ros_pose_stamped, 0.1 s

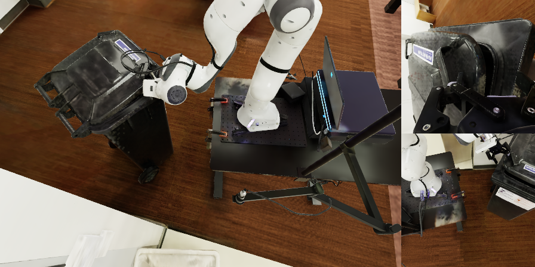R 490 -46 231, 44 -64 -63, -60 31 -73, 88. Camera 239 612 1058, 2 -44 -90, -100 -7 1
pose: {position: {x: 0.4903, y: -0.0461, z: 0.2315}, orientation: {x: -0.404, y: 0.808, z: -0.425, w: 0.058}}
gripper: {position: 0.0881}

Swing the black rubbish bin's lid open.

pose: {position: {x: 0.5375, y: -0.0452, z: 0.3305}, orientation: {x: -0.420, y: 0.689, z: -0.585, w: 0.076}}
gripper: {position: 0.0819}
